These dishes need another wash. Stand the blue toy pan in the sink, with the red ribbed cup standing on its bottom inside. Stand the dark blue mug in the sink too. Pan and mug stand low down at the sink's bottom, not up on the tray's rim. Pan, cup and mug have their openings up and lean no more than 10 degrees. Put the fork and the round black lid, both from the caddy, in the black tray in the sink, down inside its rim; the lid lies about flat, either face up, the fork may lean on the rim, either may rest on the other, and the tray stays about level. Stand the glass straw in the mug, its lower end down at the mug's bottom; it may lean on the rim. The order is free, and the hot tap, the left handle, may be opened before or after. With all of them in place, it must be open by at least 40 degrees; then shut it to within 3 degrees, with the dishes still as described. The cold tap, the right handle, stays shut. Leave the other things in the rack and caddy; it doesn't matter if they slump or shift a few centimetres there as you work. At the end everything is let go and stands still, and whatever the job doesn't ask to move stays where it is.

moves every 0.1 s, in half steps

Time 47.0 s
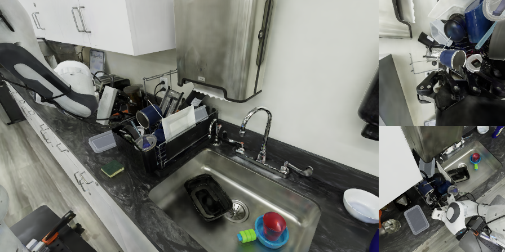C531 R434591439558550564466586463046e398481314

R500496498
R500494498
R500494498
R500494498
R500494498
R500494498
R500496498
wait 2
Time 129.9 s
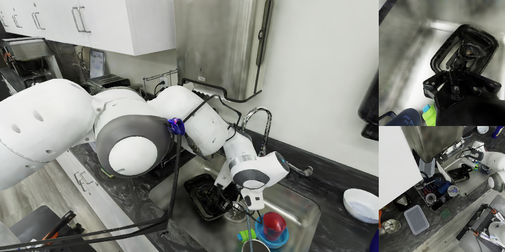C531 R521673375447583517542509590005e469545326

R513520507503496494526
R513518507503496494526
R509516506501496494524
R506512503501498496515
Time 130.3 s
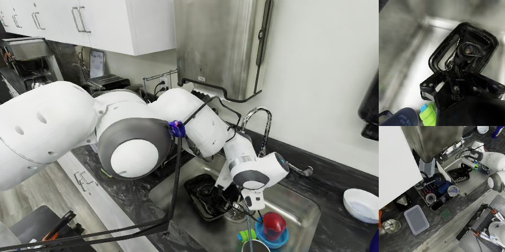C531 R522675376448583517541507591025e469546326

R504508501500498498506
hold
R503500496
R501498496
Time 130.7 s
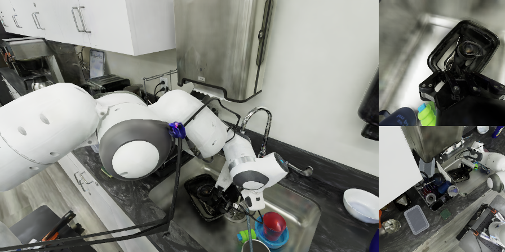C531 R523676376449584517540507591031e469548327

hold
R498496500
R496496501
R496496501
R496496501
R496496501
R498496500
R498496500
R498496500
R496496499
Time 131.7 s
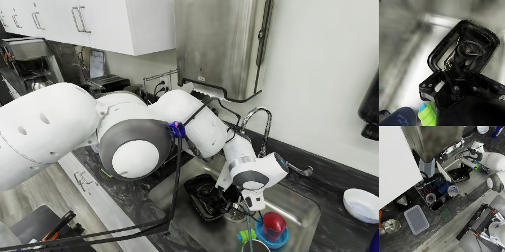C531 R523676376449584517541507591031e469548327

R496496499
R496496499
R496498499
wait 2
R511452496
R522408492
R526374501510506490500
R526354513518512479500
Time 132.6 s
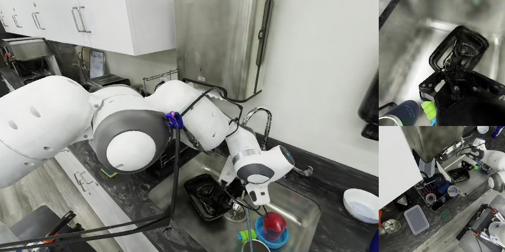C531 R526669376449584518541505591031e468544326

R508366520528516473500
R492384521531518467500
R479404523533518466500
R473416523533518464500
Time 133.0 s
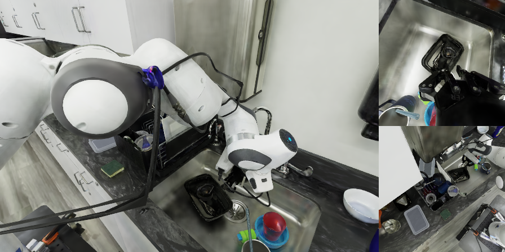C531 R531648383466586538549482585031e462522322

R474422528533518464500
R478424528534520462500
R484428530534520462500
R488430530532518461500
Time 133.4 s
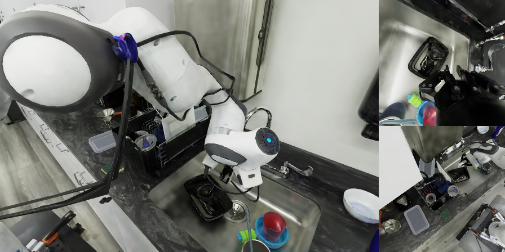C531 R531638390487581557552456574031e455510317

R490434531532518461500
R496436534530518461500
R499440536529518463506
R503444537529518463506
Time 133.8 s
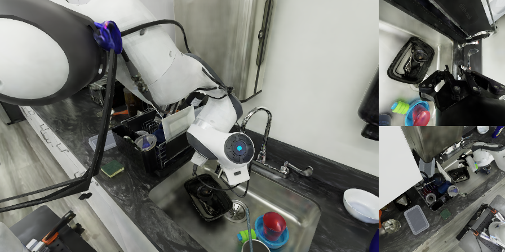C531 R531630397505571570549437560032e452505313

R512452545529518463505
R519462548530520461500
R530484559527518462500
R536506566525518466500
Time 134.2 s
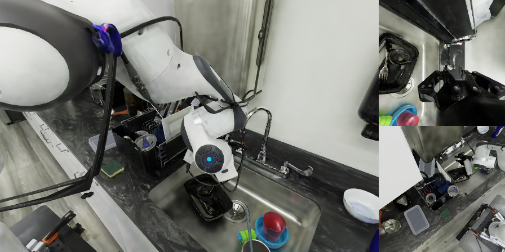C531 R532622406527553580539417541037e453505310

R539518564521512475500
R543528563518510481500
R542532557513508484500
R539532550510508488500
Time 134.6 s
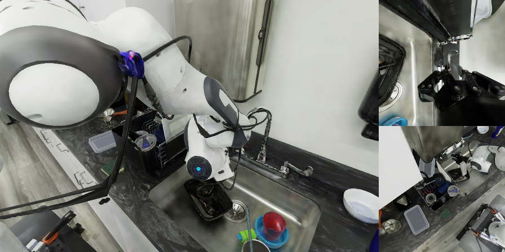C531 R536623414537541583531410531037e458510312

R535530543508506489500
R530526536507504493500
R525524531505504495500
R523522527505504495500
